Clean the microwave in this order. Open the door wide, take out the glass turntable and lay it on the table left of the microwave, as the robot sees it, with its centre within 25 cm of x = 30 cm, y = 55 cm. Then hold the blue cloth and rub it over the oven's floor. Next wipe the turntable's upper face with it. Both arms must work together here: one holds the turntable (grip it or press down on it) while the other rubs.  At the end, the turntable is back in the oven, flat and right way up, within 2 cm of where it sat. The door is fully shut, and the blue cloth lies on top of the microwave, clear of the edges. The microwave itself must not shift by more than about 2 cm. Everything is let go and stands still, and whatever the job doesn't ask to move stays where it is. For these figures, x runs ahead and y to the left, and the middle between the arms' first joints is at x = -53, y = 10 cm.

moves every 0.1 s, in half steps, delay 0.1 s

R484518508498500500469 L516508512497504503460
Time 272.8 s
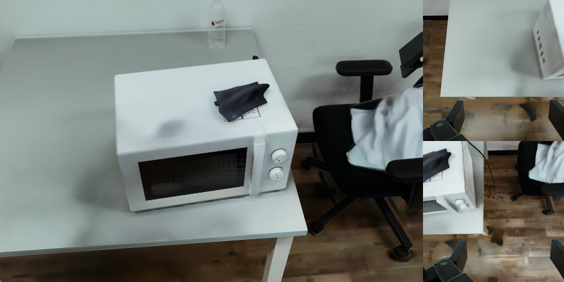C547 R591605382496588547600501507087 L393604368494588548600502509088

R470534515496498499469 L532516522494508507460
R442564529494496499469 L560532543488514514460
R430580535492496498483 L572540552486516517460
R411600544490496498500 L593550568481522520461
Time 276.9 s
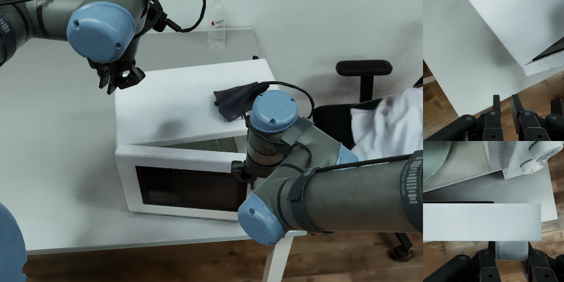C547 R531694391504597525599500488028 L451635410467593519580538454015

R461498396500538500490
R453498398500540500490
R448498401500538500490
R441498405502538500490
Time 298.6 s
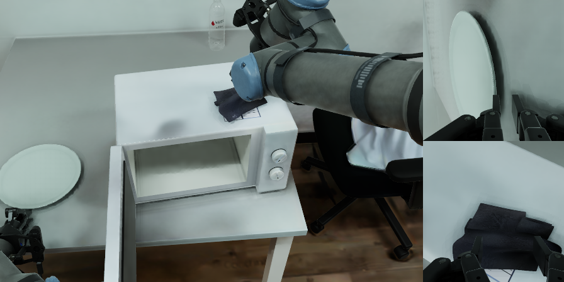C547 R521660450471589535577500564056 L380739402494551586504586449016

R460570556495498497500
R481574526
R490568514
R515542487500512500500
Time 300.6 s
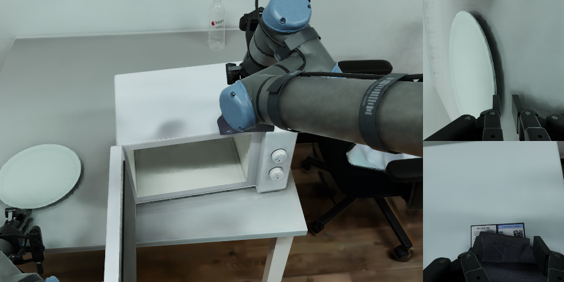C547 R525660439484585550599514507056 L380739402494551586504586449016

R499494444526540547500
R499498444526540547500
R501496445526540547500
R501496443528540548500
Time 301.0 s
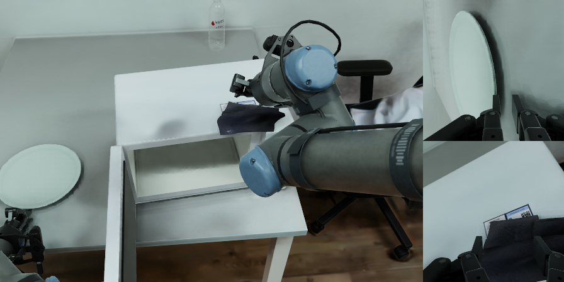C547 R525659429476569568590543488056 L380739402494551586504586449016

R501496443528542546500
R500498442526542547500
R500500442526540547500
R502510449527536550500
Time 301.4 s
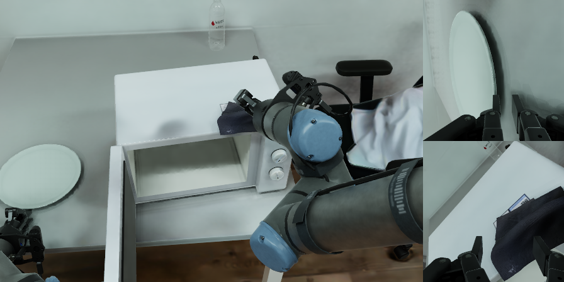C547 R525658419478549584568570477056 L380739402494551586504586449016

R502518457527532550500
R502538474528524554500
R501550486528518556500
R503564497529512558500
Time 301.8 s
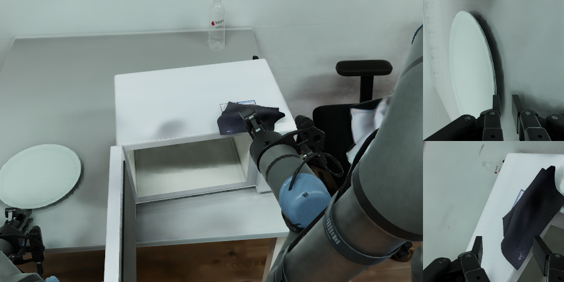C547 R525664413480526595537591483056 L380739402494551586504586449016

R502566500529512558500
R498558516527510550500
R497550530523508543500
R495526548513504524500
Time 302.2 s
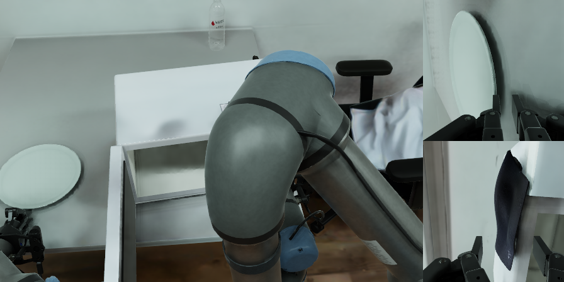C547 R524674415481503598504600498056 L380739402494551586504586449016

R493514554506502510500
R494500550
R494498544
R498498524
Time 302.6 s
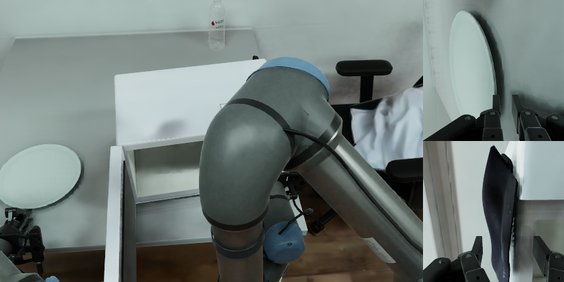C547 R523676424482500598501600500056 L380739402494551586504586449016

R499498512
hold
hold
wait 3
R502498500500500500460
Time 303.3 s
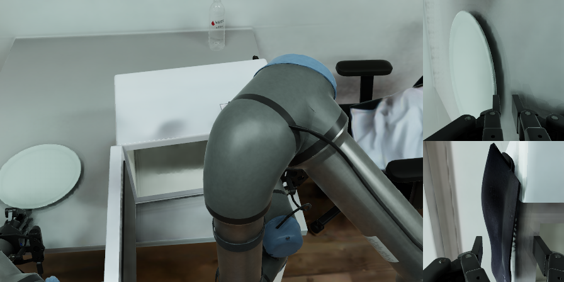C547 R523676426482500598500600500056 L380739402494551586504586449016

R502496500500500500460
R500494500500500500460
R500494498500500500460
R501492494500500500473
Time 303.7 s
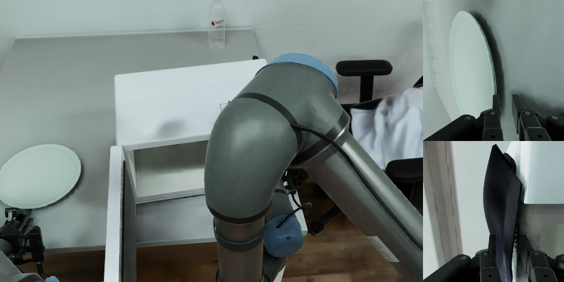C547 R523675425482499598500600501016 L380739402494551586504586449016

R500500500
R500500500500500500504
R500506498
R500502500500500500505
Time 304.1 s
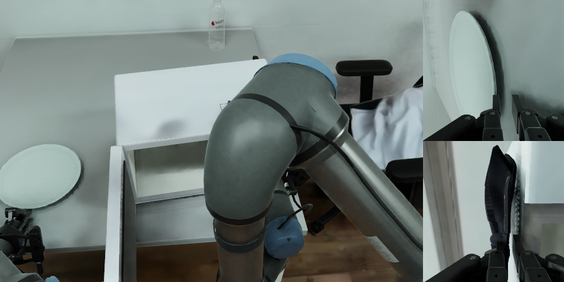C547 R523675425482499598500600501014 L380739402494551586504586449016

hold
hold
hold
hold
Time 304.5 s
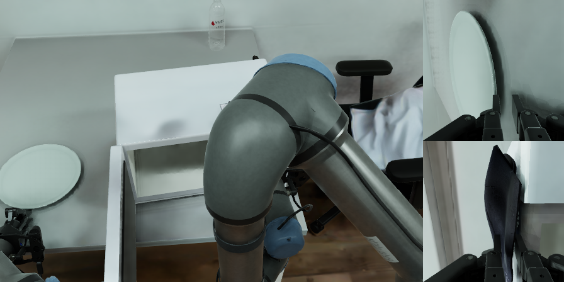C547 R523675425482499598500600501017 L380739402494551586504586449016

hold
R500500500500500500483
R500498500500500500483
R500496500500500500483
R500492500500500500488
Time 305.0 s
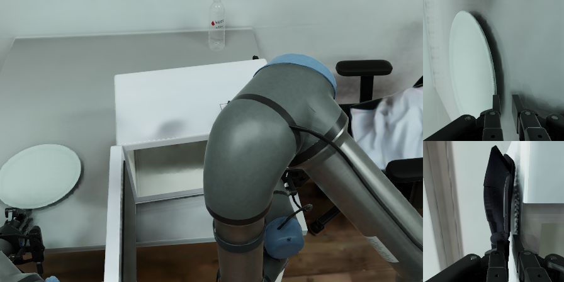C547 R523675425482499598500600501012 L380739402494551586504586449016

R500488500500500500489
R500486500500500500489
R500470498
R500452498
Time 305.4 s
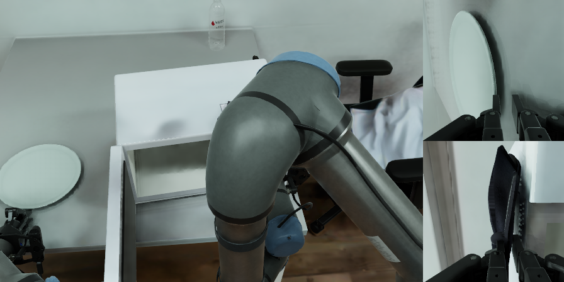C547 R523673425482499598500600501011 L380739402494551586504586449016

R497446470498500500490
R493454445494500499490
R484480397490500498490
R477498373488500499490
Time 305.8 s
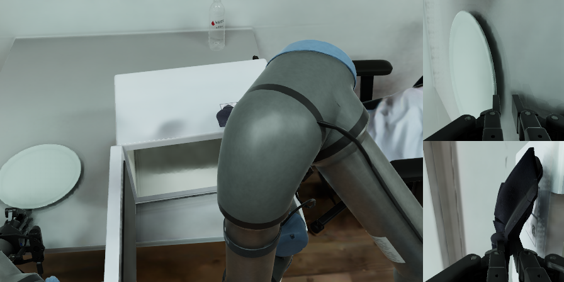C547 R522665417482503598501600498011 L380739402494551586504586449016

R454542376486498499490
R438570399486498499490
R421606444488498497490
R417618470492498498490
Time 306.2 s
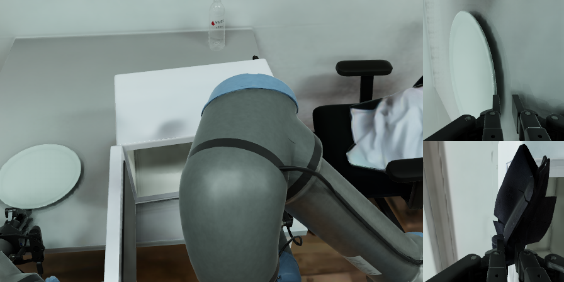C547 R512676397481511598502599489011 L380739402494551586504586449016

R415624494492498498490
R416622492492496498490
R426606492494498499490
R436594493496498499490
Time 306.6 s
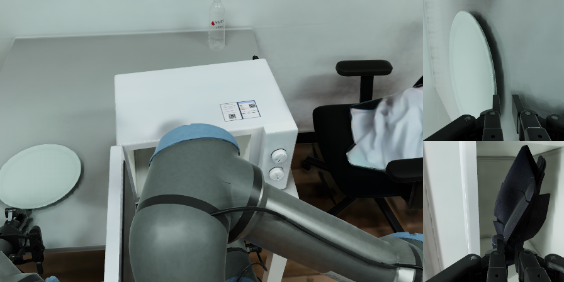C547 R497697396480516597503599485011 L380739402494551586504586449016

R456564495
R469546499496498499490
R486520499
R494508499
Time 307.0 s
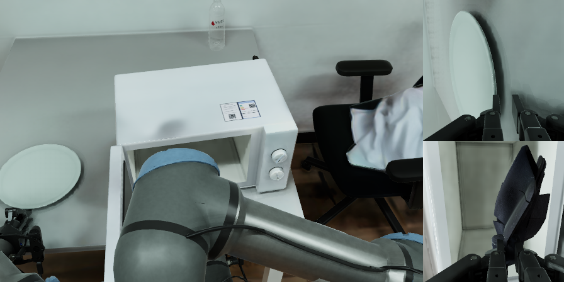C547 R490707395479518596504598483011 L380739402494551586504586449016

hold
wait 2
R499508520
R498518541
R493528579498502500490
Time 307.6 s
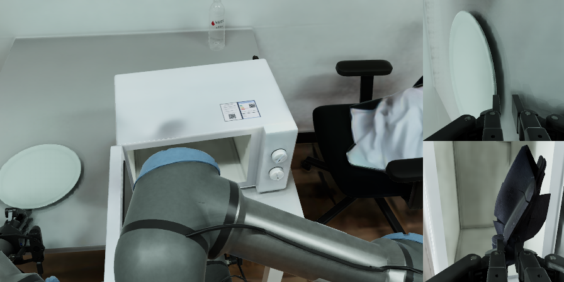C547 R490708398479518596504598483011 L380739402494551586504586449016

R493532597
R488526625496502499490
R486520634496502499490
R484512644
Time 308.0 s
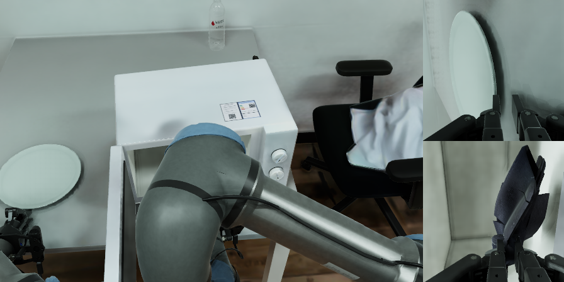C547 R488713418480520596505598481011 L380739402494551586504586449016

R483508646496502501490
R483506646
R484510644496502499490
R484508644498502500490
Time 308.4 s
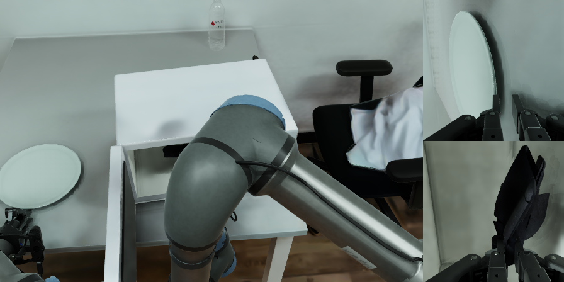C547 R485715444481522596504598479011 L380739402494551586504586449016

R486510645496504499490
R494528610484502496490
R503548575474502496490
R512560517466500494490
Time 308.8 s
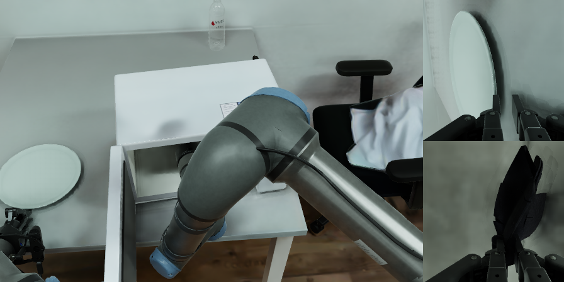C547 R484720465483531594506595470011 L380739402494551586504586449016

R514554493468500496490
R512538476472500495490
R510528484480500497490
R504510493490500498490
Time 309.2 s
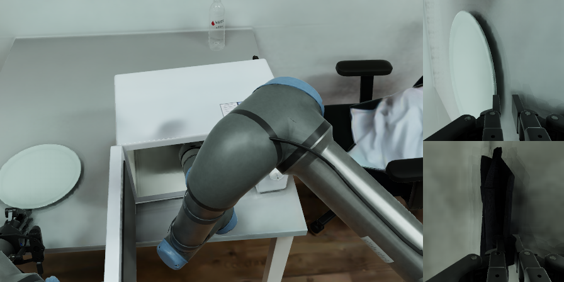C547 R486728463484546588508589455011 L380739402494551586504586449016

R502506499
hold
hold
hold
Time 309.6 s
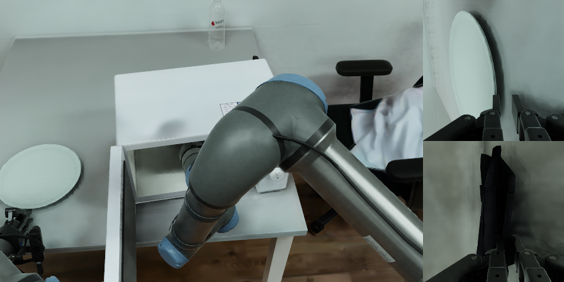C547 R486728463485548586508588453011 L380739402494551586504586449016

hold
R475500494498496500490
R449500490498492500490
R412498481498486500490
R398498479500484500490
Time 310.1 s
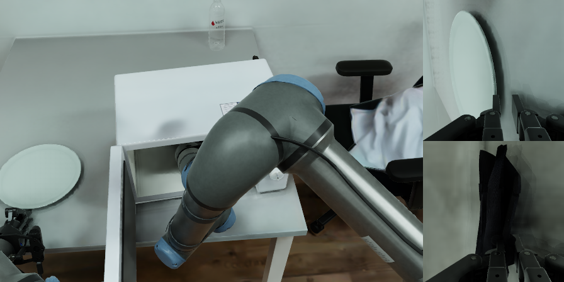C547 R479728461481549585510587453011 L380739402494551586504586449016

R406502479500484500490
R424502484500488500490
R490502489498498500490
R543502492498506500490
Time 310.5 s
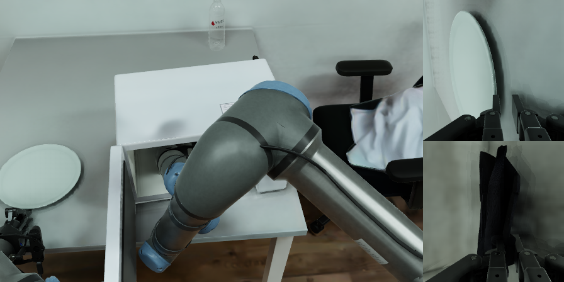C547 R465728458475549584514587453011 L380739402494551586504586449016

R600502495498514500490
R614500497498516500490
R606500497498514500490
R589500497498512500490
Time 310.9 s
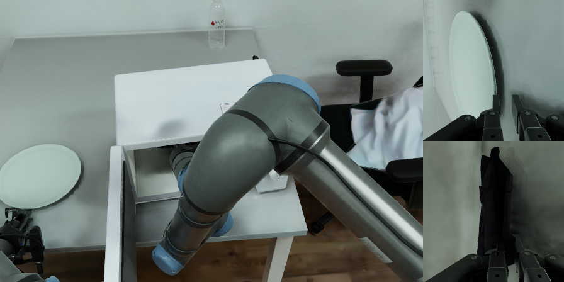C547 R484728457482550585510587451011 L380739402494551586504586449016

R520500486498502500490
R467500476498494500490
R409500459496486499490
R394500454496484499490
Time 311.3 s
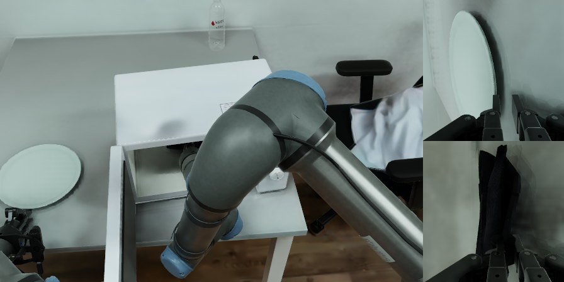C547 R482728454481551584511586451011 L380739402494551586504586449016

R399500457498486500490
R418500466498488500490
R486500480498498500490
R542502489498504500490
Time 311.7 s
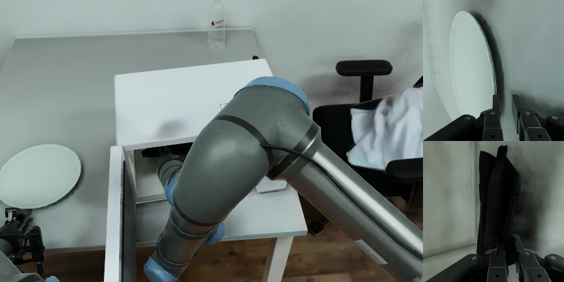C547 R468728448476552582514586450011 L380739402494551586504586449016

R596500494498512500490
R614500497498516500490
R608500495498516500490
R589500497498512500490
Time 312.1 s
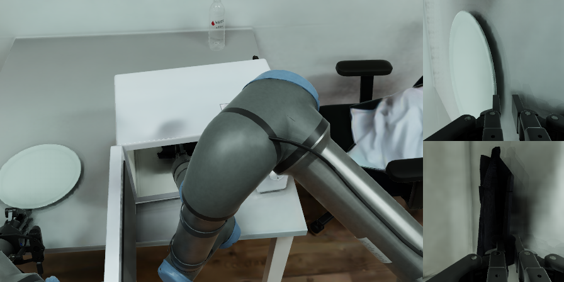C547 R486728446483553583510585448011 L380739402494551586504586449016

R520500486499502498490
R467500476499494498490
R409500459498486500490
R394500454498484500490
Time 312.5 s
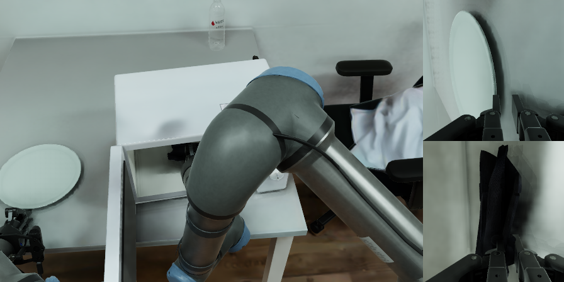C547 R484728443482553583512585448011 L380739402494551586504586449016

R399500457496486499490
R418500466498488500490
R486500480498498500490
R540500489498504500490
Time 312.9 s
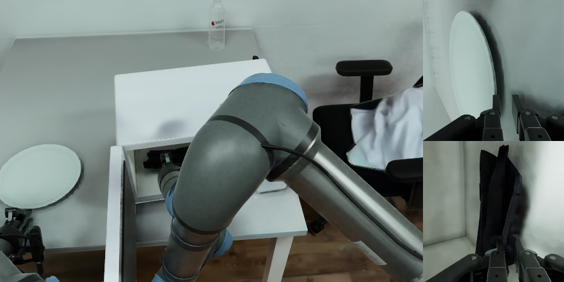C547 R469727436476555580516584448011 L380739402494551586504586449016

R598502495498514500490
R616500497498516500490
R606500495498516500490
R589500497498512500490
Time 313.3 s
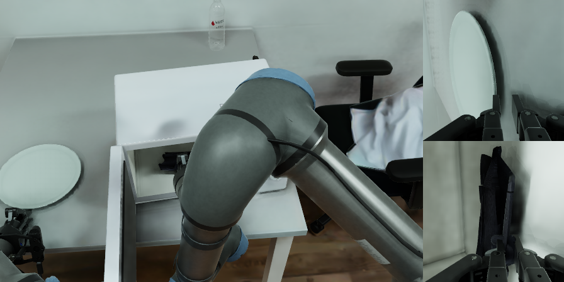C547 R488728435483556581511583446011 L380739402494551586504586449016

R520500486498502500490
R467500476498494500490
R409500459498486500490
R394500454498484500490
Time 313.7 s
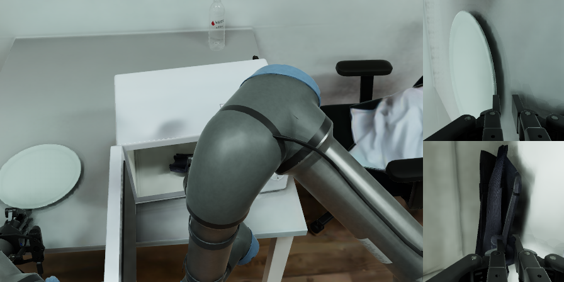C547 R488727432483556581512583445011 L380739402494551586504586449016

R401500458498484500490
R418500466496488499490
R484500480498498500490
R538500487498506500490
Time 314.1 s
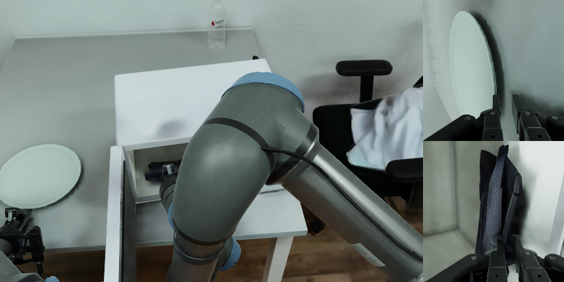C547 R471727425477558578517582445011 L380739402494551586504586449016

R596500492498514500490
R611500494496516499490
R598500495498514500490
R577502496498512500490
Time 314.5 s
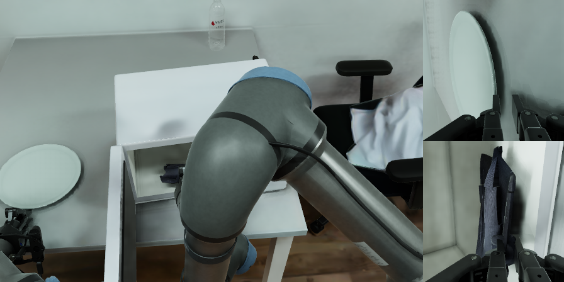C547 R489727424484559579512581442011 L380739402494551586504586449016

R538502497498506500490
R519502498
hold
hold
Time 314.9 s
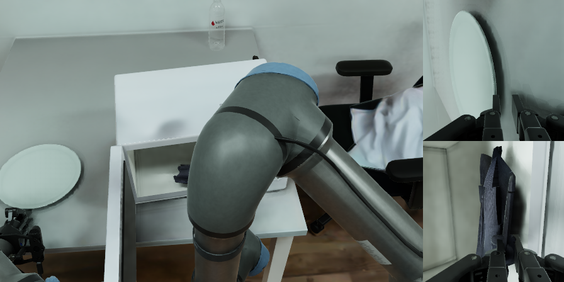C547 R494727423486559579510581442011 L380739402494551586504586449016

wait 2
L497502512502500500500
L496504526
L493506535
L495506536
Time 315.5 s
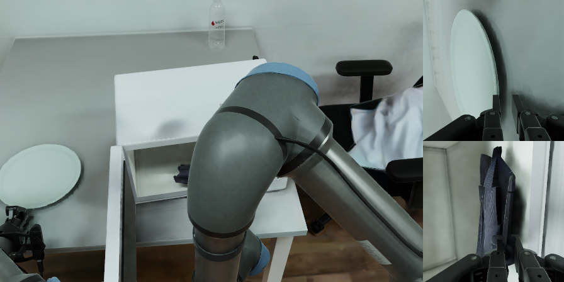C547 R494727423486559579510581442011 L379740406494550586504586450016

L494504532502498500500
L495502530
L497502522
L498502516
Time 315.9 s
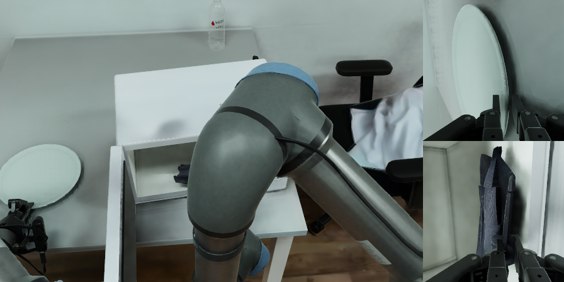C547 R494727423486559579510581442011 L378740411493550587504587451016

L499500514
L497500514
L499500514
L497500512
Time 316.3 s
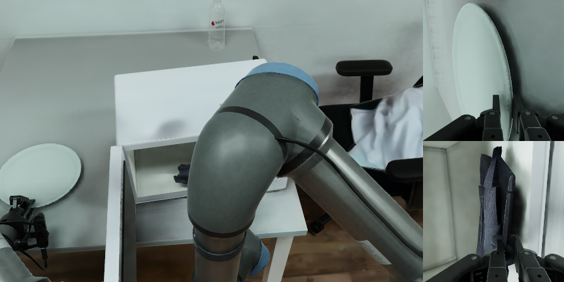C547 R494727423486559579510581442011 L378741413493550587504587451016

L498498508
L499498504
hold
hold
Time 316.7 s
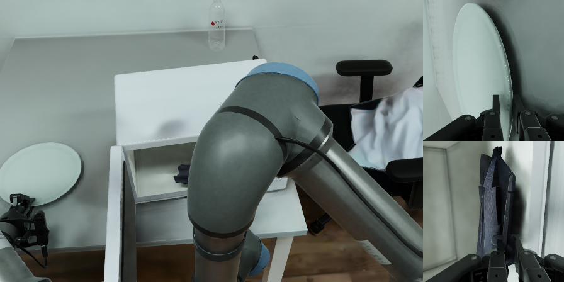C547 R494727423486559579510581442011 L378740414493550587504587451016

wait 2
R503482486 L498500500500500500485
R507464473 L500500500500500500485
R512440443504500501490 L500500500500500500486
R515432428508498502490 L500500500500500500493
